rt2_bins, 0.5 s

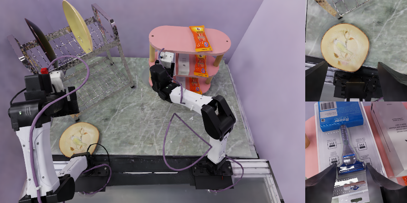R 474 -83 220, 95 -27 -17, -27 -96 3, 45. L 174 338 316, 62 11 -78, 17 -99 0, 77. Camera -172 13 941, 52 -2 -85, -1 -100 2

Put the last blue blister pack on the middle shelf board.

0 128 128 128 127 128 128 70 128 128 128 128 128 128 29
